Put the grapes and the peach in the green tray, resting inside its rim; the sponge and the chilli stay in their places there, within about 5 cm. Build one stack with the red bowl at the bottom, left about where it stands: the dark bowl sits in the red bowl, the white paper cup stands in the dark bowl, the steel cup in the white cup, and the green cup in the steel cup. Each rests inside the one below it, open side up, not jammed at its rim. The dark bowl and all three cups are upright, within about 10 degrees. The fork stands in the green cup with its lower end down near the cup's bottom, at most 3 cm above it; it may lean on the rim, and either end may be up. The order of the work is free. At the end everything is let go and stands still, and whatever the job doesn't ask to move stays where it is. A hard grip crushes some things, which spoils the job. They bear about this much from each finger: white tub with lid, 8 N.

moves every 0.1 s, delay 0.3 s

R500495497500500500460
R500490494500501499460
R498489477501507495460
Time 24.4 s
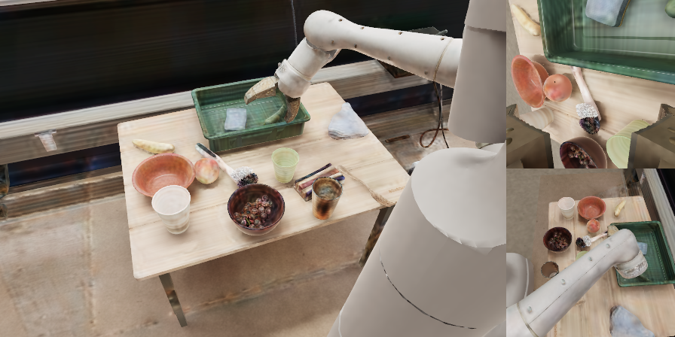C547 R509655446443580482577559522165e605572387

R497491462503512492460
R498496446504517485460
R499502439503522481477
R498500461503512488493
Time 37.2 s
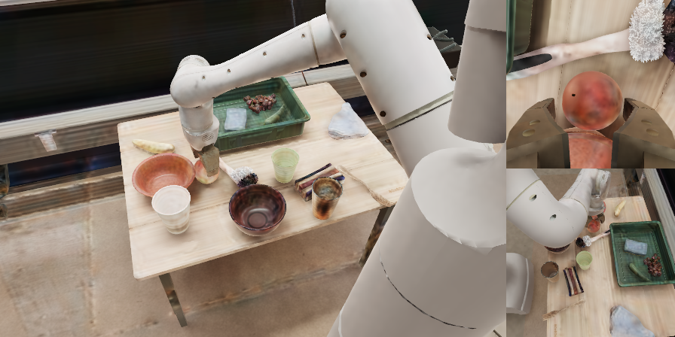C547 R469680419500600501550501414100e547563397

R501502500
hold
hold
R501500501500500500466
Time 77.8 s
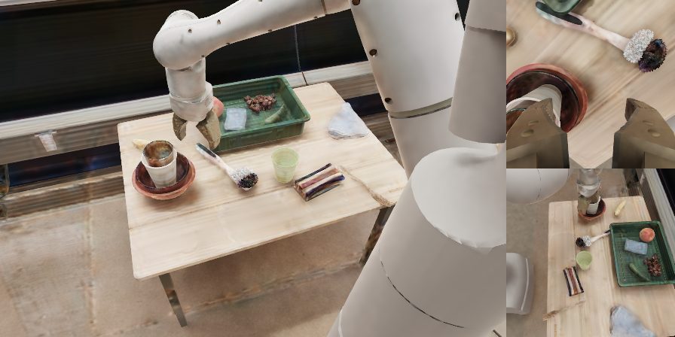C547 R471651413500600500591500459104e547538382

R565512510
R559511508e540500492
R550511506e533502494
R545513506
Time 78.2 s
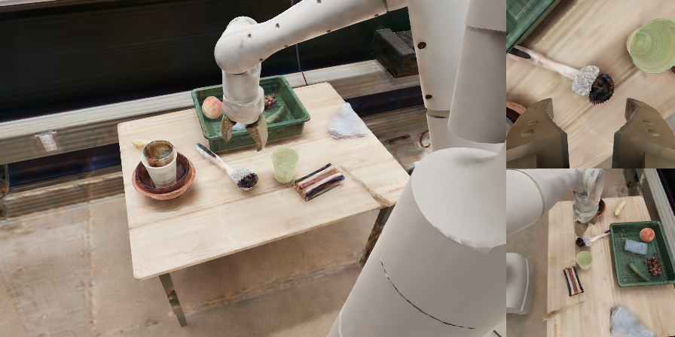C547 R499656417500600500591500459104e566535378

R534513504
R526512503
R516510502
R509509501
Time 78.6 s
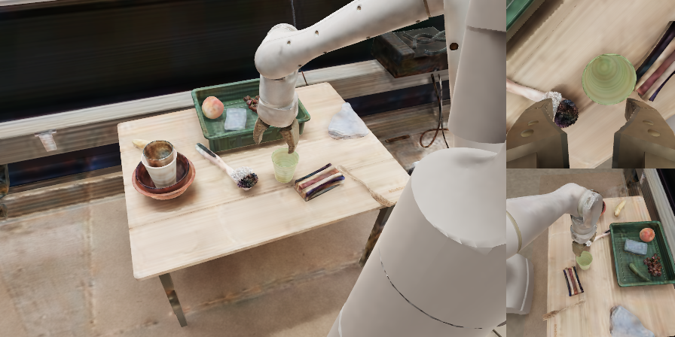C547 R518661419500600501591501458104e578535375

R504505500
R502502500
hold
hold
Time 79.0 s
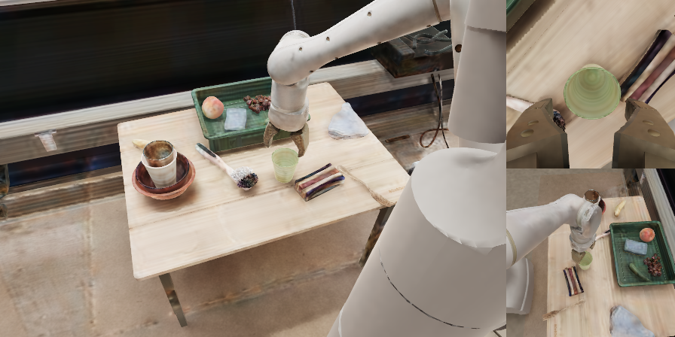C547 R524664420500600501591500458105e581536375

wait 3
R500506500
R501511500
R501519499
R500524499
R499520498
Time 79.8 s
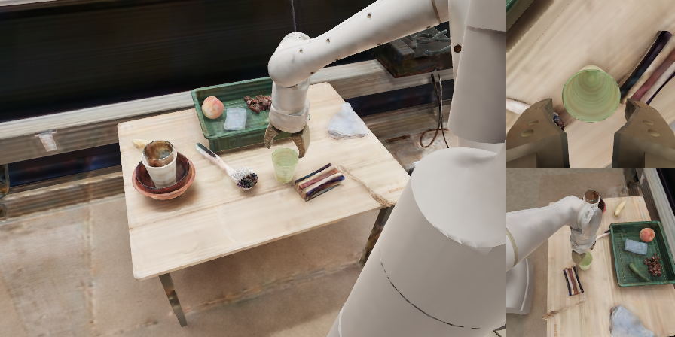C547 R524666420500600501591500458105e581537376

R499513498
R499506499
R499502499
hold
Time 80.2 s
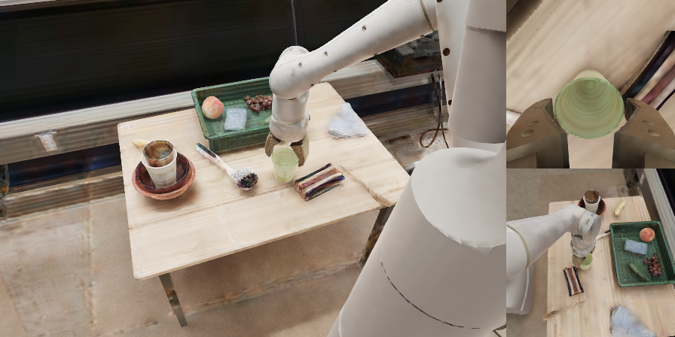C547 R524673420500600501591500458105e579540380

hold
hold
hold
hold
